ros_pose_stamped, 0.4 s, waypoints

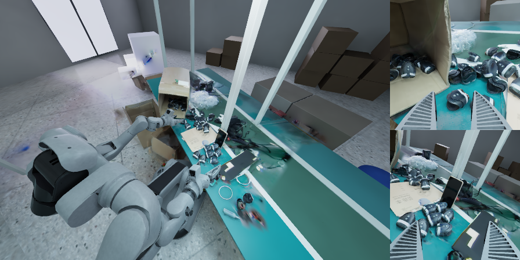R 356 -255 186, 92 1 -40, 14 -94 31, 119. L 667 185 113, 85 1 -52, -7 -99 -12, 67. Camera -2 -358 871, 59 33 -73, 50 -87 1
right_pose: {position: {x: 0.3559, y: -0.2553, z: 0.1855}, orientation: {x: 0.823, y: 0.144, z: 0.542, w: 0.091}}
right_gripper: {position: 0.1187}
left_pose: {position: {x: 0.6671, y: 0.1847, z: 0.1128}, orientation: {x: -0.869, y: 0.060, z: -0.489, w: 0.037}}
left_gripper: {position: 0.0673}

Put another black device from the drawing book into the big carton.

left_pose: {position: {x: 0.6644, y: 0.1548, z: 0.1120}, orientation: {x: -0.867, y: 0.094, z: -0.490, w: 0.014}}
left_gripper: {position: 0.0690}
